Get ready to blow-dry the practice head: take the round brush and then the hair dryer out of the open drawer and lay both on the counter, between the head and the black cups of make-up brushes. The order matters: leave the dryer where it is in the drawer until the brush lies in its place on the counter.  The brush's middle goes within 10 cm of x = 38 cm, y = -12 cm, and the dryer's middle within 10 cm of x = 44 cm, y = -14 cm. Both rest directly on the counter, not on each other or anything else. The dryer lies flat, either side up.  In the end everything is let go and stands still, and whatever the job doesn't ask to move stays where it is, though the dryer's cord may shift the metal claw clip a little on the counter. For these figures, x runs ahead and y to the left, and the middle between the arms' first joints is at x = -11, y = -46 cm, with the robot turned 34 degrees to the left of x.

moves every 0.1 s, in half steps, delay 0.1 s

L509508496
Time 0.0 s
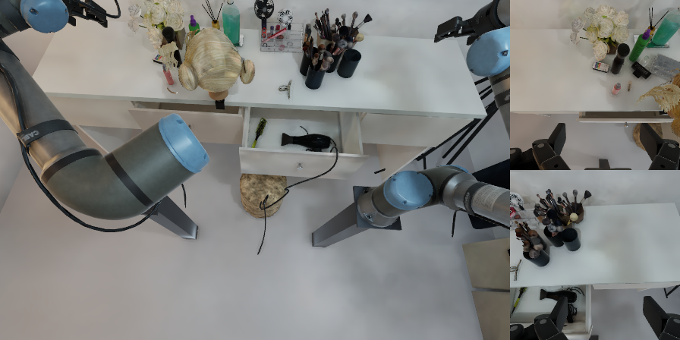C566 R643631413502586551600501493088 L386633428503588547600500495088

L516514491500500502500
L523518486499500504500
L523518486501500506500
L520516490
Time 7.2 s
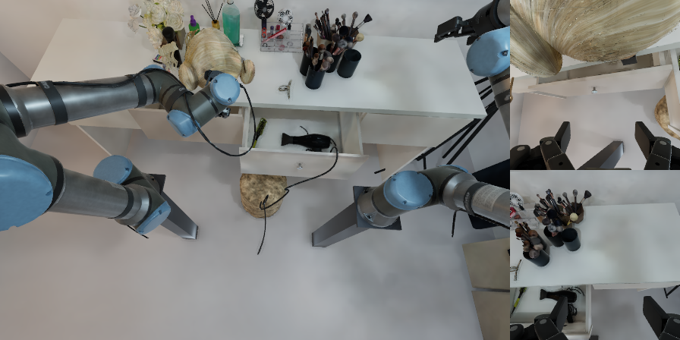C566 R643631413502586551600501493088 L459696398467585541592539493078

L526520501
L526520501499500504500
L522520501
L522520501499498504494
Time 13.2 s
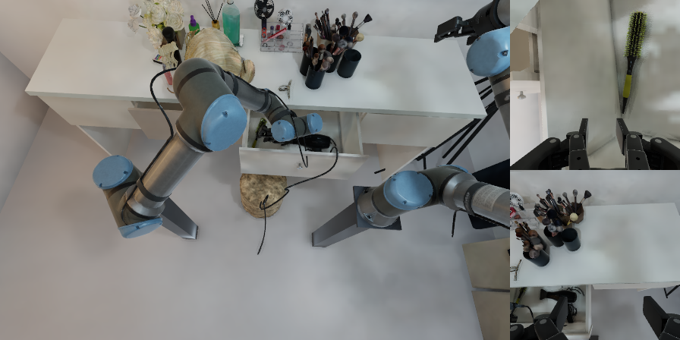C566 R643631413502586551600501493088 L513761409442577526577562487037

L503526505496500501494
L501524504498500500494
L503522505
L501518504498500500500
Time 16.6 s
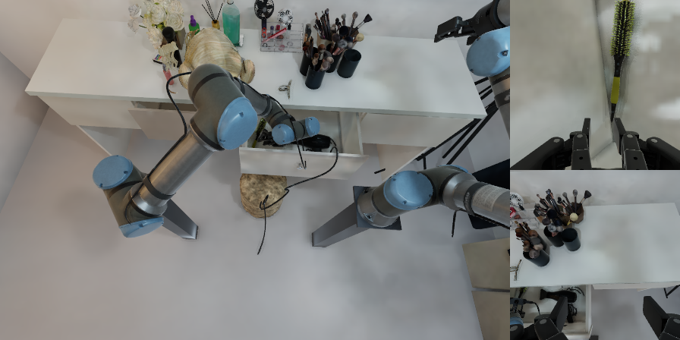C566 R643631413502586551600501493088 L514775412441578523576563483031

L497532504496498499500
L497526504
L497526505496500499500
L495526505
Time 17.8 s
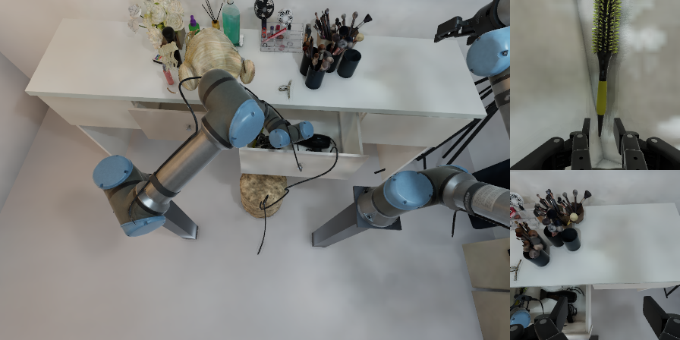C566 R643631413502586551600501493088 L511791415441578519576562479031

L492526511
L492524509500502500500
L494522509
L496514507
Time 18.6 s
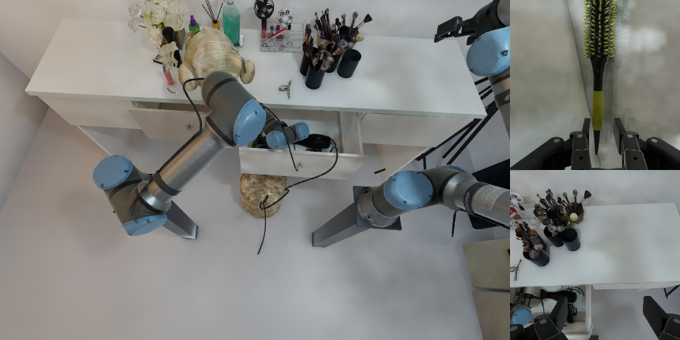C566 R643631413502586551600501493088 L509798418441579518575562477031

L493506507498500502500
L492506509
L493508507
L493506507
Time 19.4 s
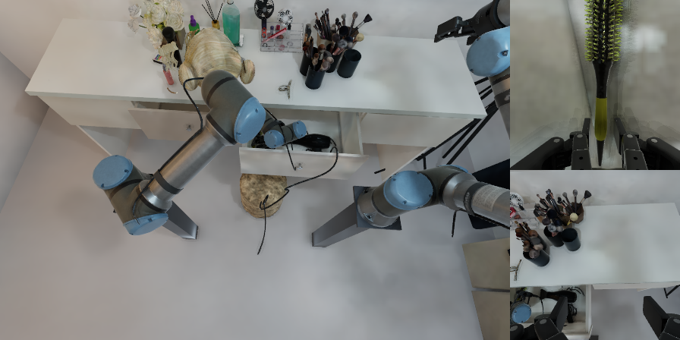C566 R643631413502586551600501493088 L506800420440578517575562476031

L495506503
L496504501
L498504502
L497504504
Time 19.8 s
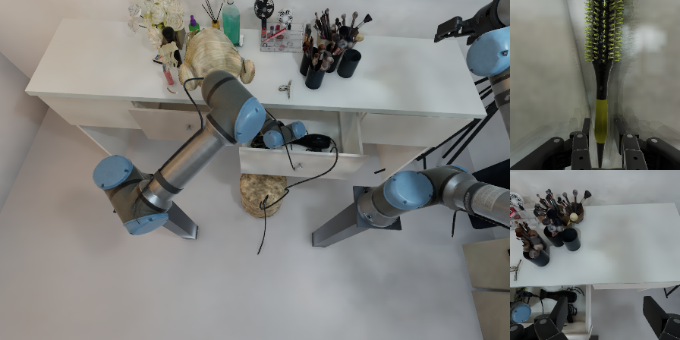C566 R643631413502586551600501493088 L505801420440578517575562476031

L495504503
L496504501
L496504501
L498504502
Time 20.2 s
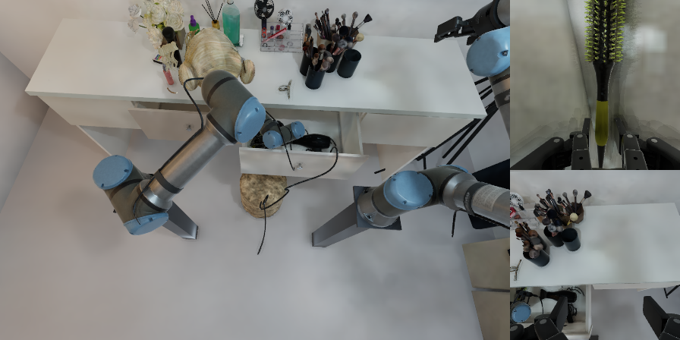C566 R643631413502586551600501493088 L504802421440578517575562476031

L496504501
L496504501
L496504501498500500500
L496504499498500500469
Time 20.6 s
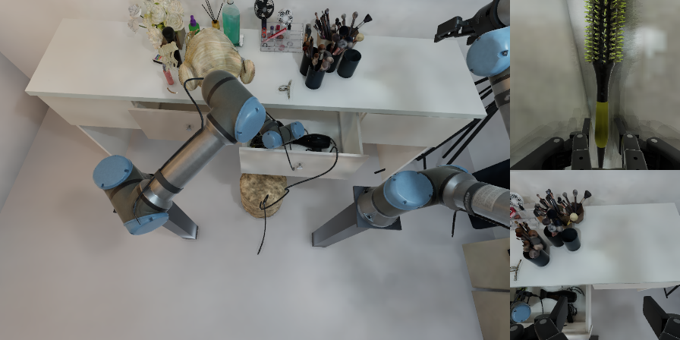C566 R643631413502586551600501493088 L504802421441578518575562476031

L496502497498500500469
L496502497500498500470
L500498500500500500484
L500498500500500500484
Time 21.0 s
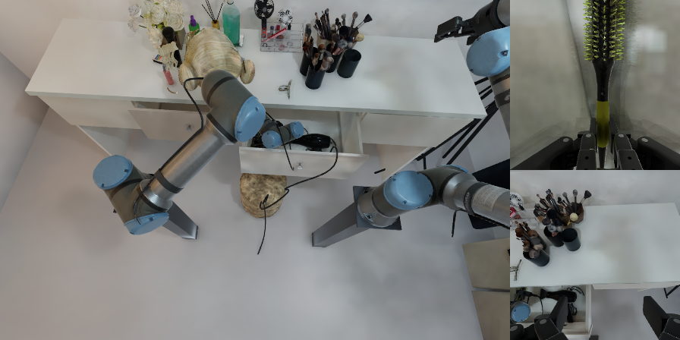C566 R643631413502586551600501493088 L504803421441579517575562476016

L500498500500500500484
hold
hold
hold
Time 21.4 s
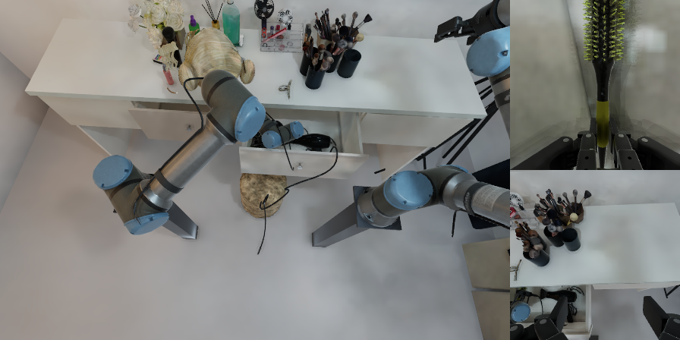C566 R643631413502586551600501493088 L504803421441579517575562476016

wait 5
L509482494
L519466490
L538446473500506502490
L550440463502510502490
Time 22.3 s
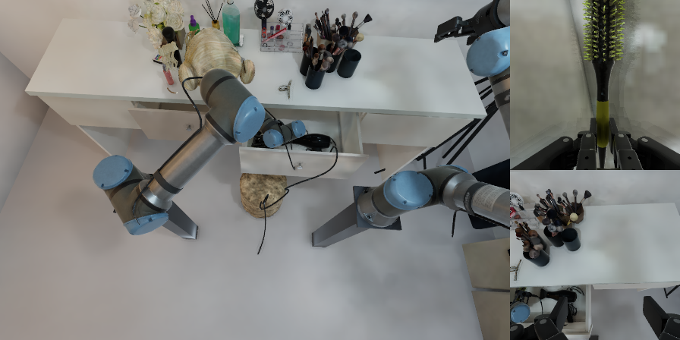C566 R643631413502586551600501493088 L505800420441579517575562476016

L549420463499514504490
L536406473497516505490
L524392481491518506490
L520392482489520506490
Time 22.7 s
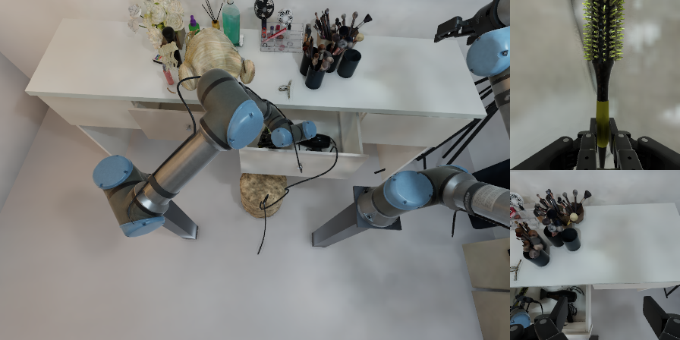C566 R643631413502586551600501493088 L513784414440577521571563468016

L517386487482522507490
L519384488478524510490
L516384481473526511490
L516386473471526510490
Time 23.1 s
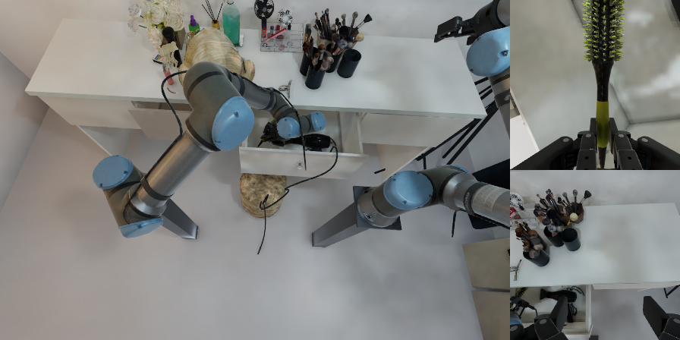C566 R643631413502586551600501493088 L516766411439577521563562454016

L508394451474520507490
L503400435479516504490
L498406420490506498490
L494408419497500495490
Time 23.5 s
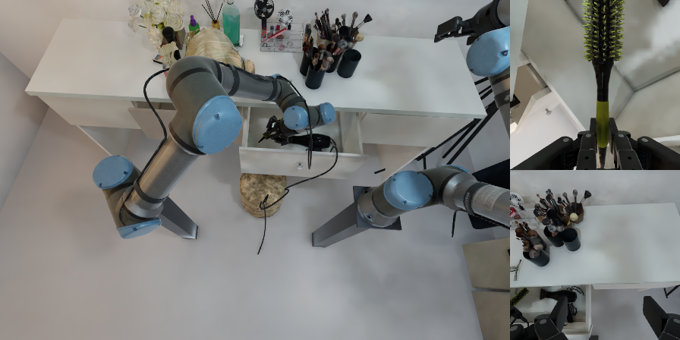C566 R643631413502586551600501493088 L518744402438577516552556435016

L494408440510484492490
L496408462519476490490
L498422500523468488490
L499438522522466490490
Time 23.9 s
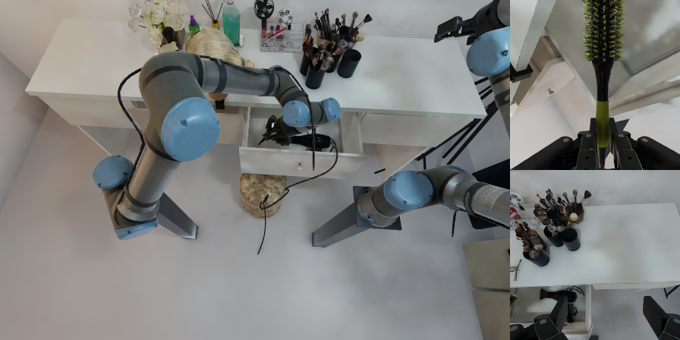C566 R643631413502586551600501493088 L517727392441579515561557445016

L501466537516472493490
L501482535511480496490
L499494533507486497490
L501494533506486499490
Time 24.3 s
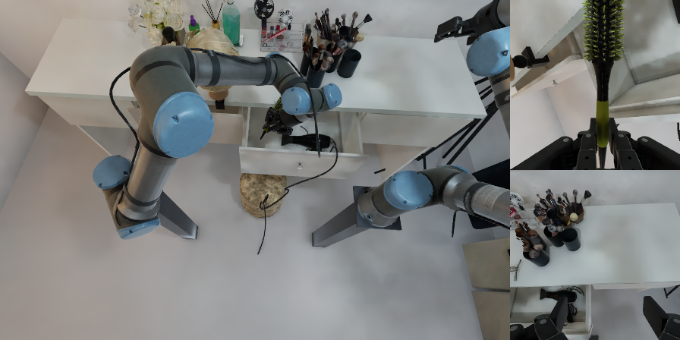C566 R643631413502586551600501493088 L516720397442580513571558461016

L499496533506486499490
L501498527504488499490
L500502529504490499490
L502504529504490499490
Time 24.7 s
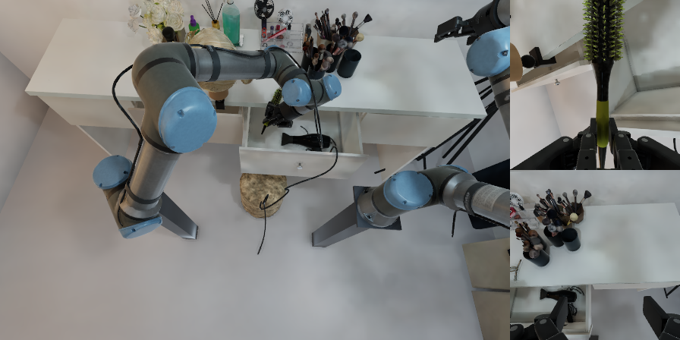C566 R643631413502586551600501493088 L516719403441580511575559469016

L501506533504490501490
L499506533504488501490
L499506533504488501490
L499506533504488499490
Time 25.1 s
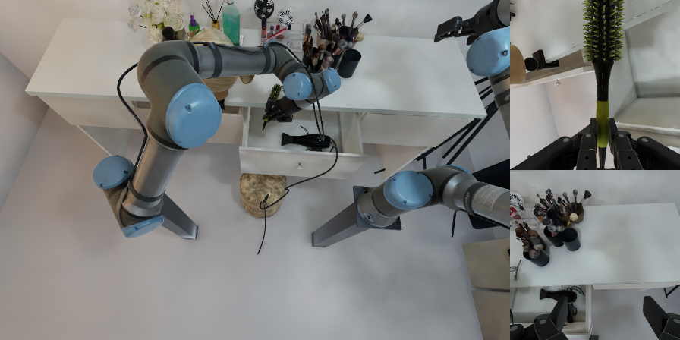C566 R643631413502586551600501493088 L516719408441580509577560476016

L501506533504490499490
L501506525502492500490
L501508525504492501490
L501510527504492501490
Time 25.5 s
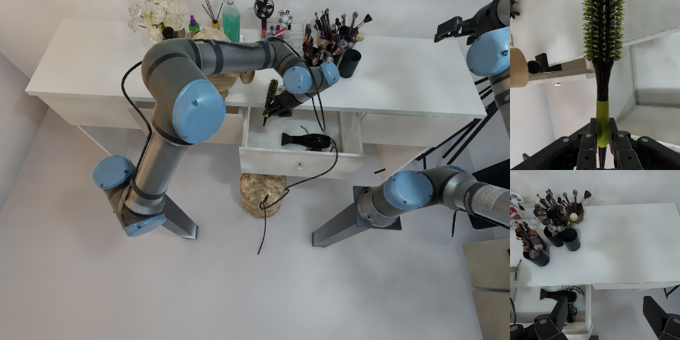C566 R643631413502586551600501493088 L516720413440580508578560482016

L501510533504490501490
L501510533504490501490
L501510533504488501490
L502510531504488501490
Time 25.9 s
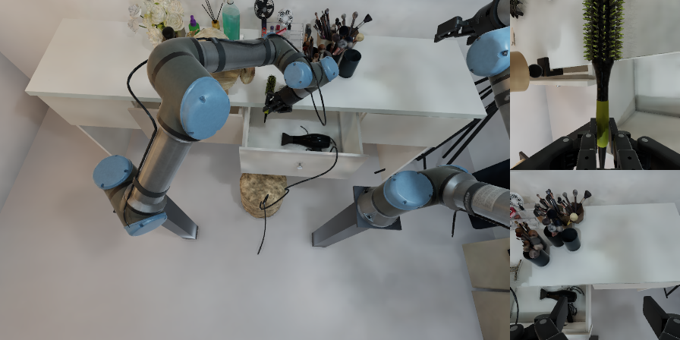C566 R643631413502586551600501493088 L516721419440580506579560489016

L501510533504488501490
L501510525504492501490
L499510526502492500490
L498510528502492500490
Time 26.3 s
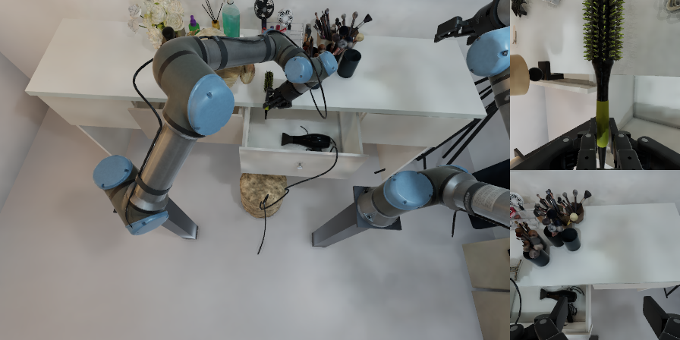C566 R643631413502586551600501493088 L517722424439579504579561495016

L497510532502490500490
L498510530504490501490
L497510532504490501490
L497512532504490501490
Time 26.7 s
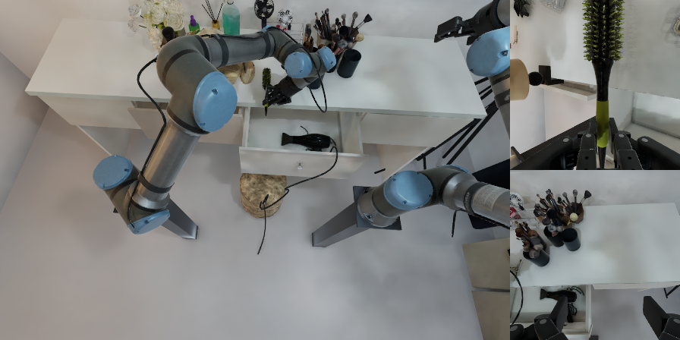C566 R643631413502586551600501493088 L516723429439579502579561500016

L498510528502492500490
L494508527500492500490
L492508529498494500490
L490508529498494500490
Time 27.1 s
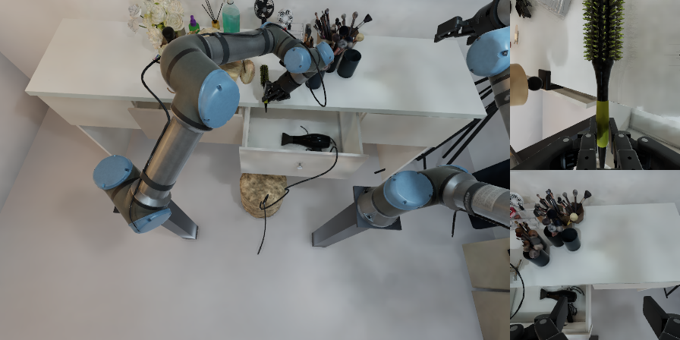C566 R643631413502586551600501493088 L515724435439579499579561506016

L490508527498496500490
L491506523498494500490
L491508523
L495506515
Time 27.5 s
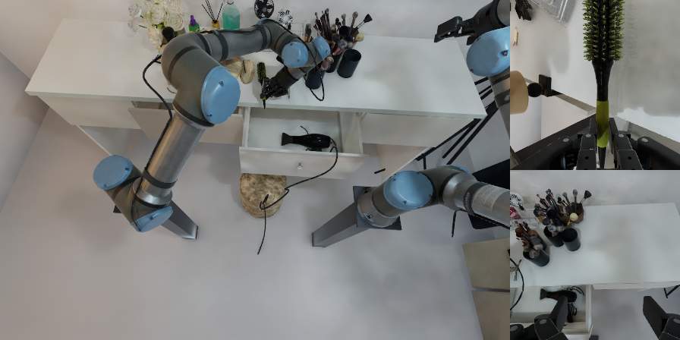C566 R643631413502586551600501493088 L514725439440580497579561508016

L495508513498498500490
L496510511
L493512513496498499490
L492512511
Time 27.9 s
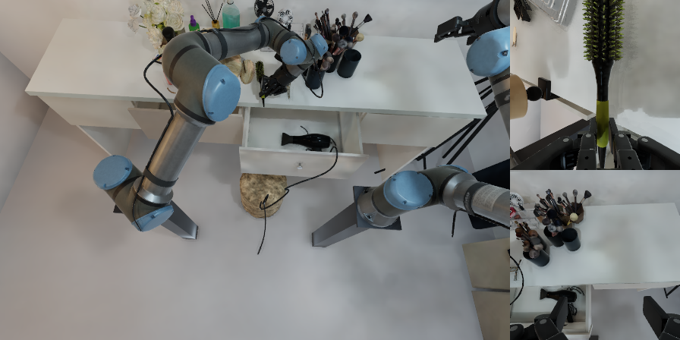C566 R643631413502586551600501493088 L513726442440580495579560509016

L492512509
L494510507498498500490
L494510507
L494510507
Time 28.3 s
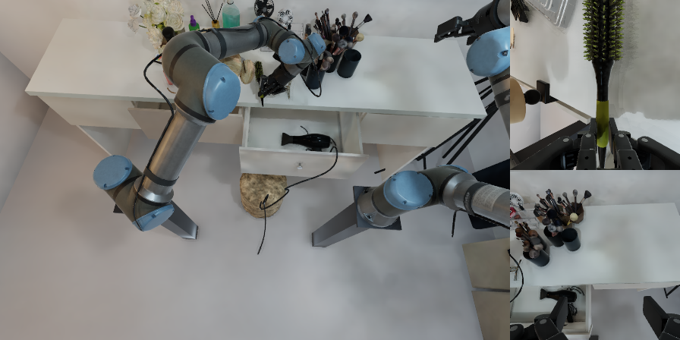C566 R643631413502586551600501493088 L511727443440580493580560509016

L496508507
L497508505498500500490
L497508504
L500508502
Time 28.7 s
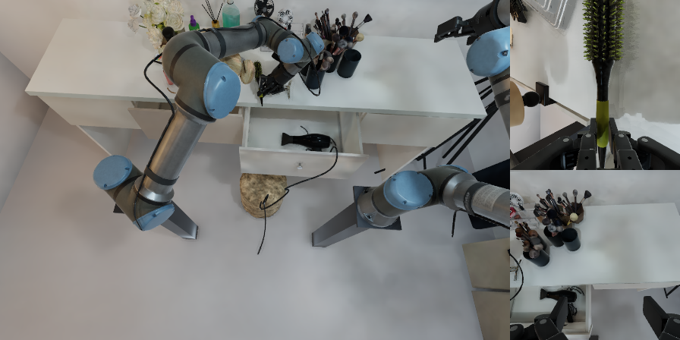C566 R643631413502586551600501493088 L511728444441580493580560508016

L500510502
L500510502
L500510502
L498510500
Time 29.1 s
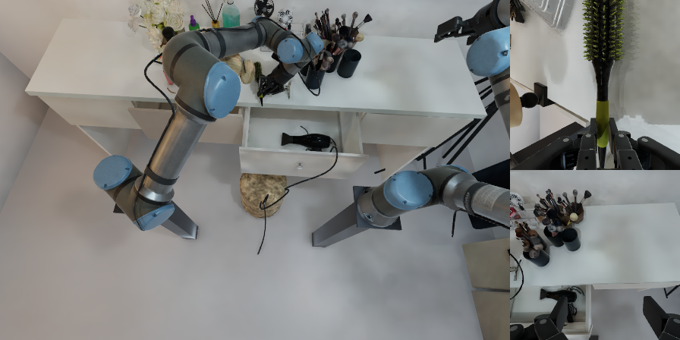C566 R643631413502586551600501493088 L511729444441580492580560508016

L498510502
L498510502
L500510502
L500510502
